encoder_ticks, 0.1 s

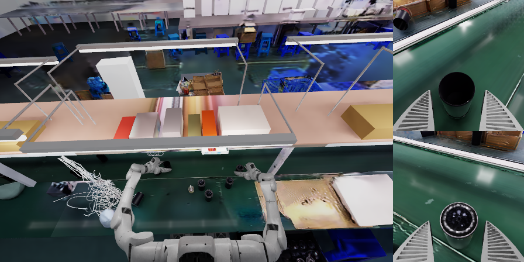R joints -67 -38 11 -99 2 -53 53, 593 -367 74, 61 33 -72, 46 -89 -1, 98. L joints 43 46 20 -77 -14 34 -55, 653 277 73, 48 -50 -72, -72 -69 0, 98. Camera -46 -21 1320, 66 1 -75, -2 -100 -3
1281,1617,2170,918,2074,1447,2645,98,2543,2572,2278,1177,1894,2435,1424,98

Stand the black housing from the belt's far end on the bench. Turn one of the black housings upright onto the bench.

1295,1629,2150,950,2065,1472,2631,99,2530,2550,2291,1212,1903,2414,1434,99
